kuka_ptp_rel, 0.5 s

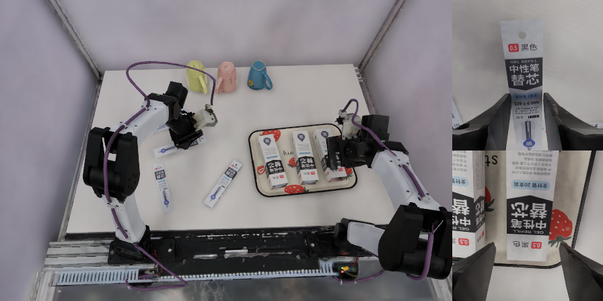R joints -12 70 42 -35 -9 -17, 253 -336 89, 47 7 -88, 14 -99 -1, 73. L joints -17 109 79 -48 15 54, 358 178 65, 10 -31 -95, -95 -30 0, 34. Camera -115 39 907, 46 0 -89, -3 -100 -1

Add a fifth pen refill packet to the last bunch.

R: PTP_REL {A1 0.37, A2 -0.63, A3 -0.78, A4 0.56, A5 1.35, A6 2.68}
R: GRIP(73.4)
L: PTP_REL {A1 -11.95, A2 -5.77, A3 -7.48, A4 4.68, A5 -6.52, A6 -22.72}
L: GRIP(28.6)
